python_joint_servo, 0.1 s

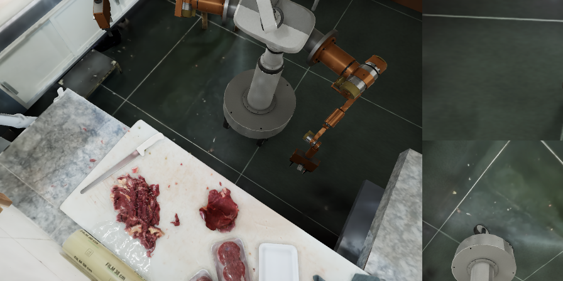R joints 83 76 -157 -109 53 -52 148, 480 -725 137, 0 0 -100, -78 -63 0, 84. L joints 73 98 -94 -82 9 44 -16, 378 462 -520, 24 -1 -97, 0 -100 1, 84. Base. Head -47 40. Camera 1085 240 1141, -32 -20 -93, -53 85 0
right.servo_j([1.450, 1.329, -2.736, -1.905, 0.930, -0.913, 2.581])
right.gripper.move(0.084)
left.servo_j([1.269, 1.708, -1.644, -1.437, 0.152, 0.771, -0.272])
left.gripper.move(0.084)
base.move(0.000, 0.000, 0.000)
head.move(-0.824, 0.699)

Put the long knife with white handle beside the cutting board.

base.move(0.002, 0.003, 0.019)
head.move(-0.821, 0.698)
